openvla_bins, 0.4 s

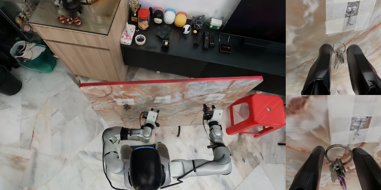R 383 72 990, 4 -74 67, 100 4 -1, 33. L 70 91 995, 29 -65 71, 95 30 -11, 17. Camera 1440, 0 -35 -94

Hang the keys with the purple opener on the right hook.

128 128 128 128 128 128 79 127 128 128 128 128 128 5
